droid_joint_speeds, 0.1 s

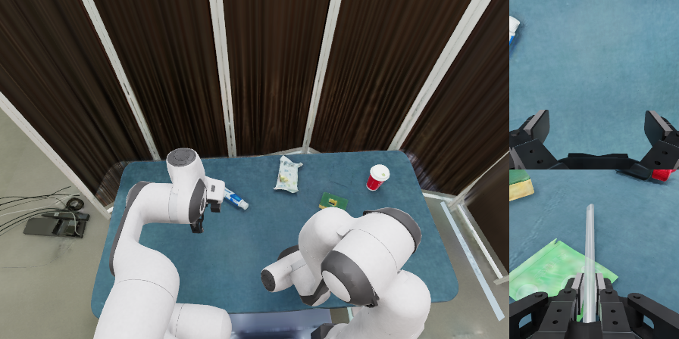R joints 32 11 9 -162 -78 125 126, 295 -185 32, 44 -65 -61, -82 -57 1, 12. L joints -1 -40 1 -154 0 112 45, 325 247 297, -2 -1 -100, -100 1 2, 85. Camera -95 50 1224, 55 3 -83, 4 -100 -1

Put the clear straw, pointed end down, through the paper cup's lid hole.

[0.00, -0.37, 0.02, -0.11, 0.22, -0.01, -0.30, 0.86, 0.00, 0.00, 0.00, 0.00, 0.00, 0.00, 0.00, 0.00]
